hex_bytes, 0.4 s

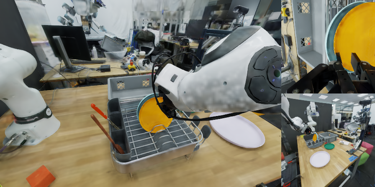R 81 271 370, -22 65 73, 17 76 -62, 24. Camera 496, 1 54 84, 100 -2 0

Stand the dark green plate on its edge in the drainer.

BCF73E7CD64CA37A42BAF
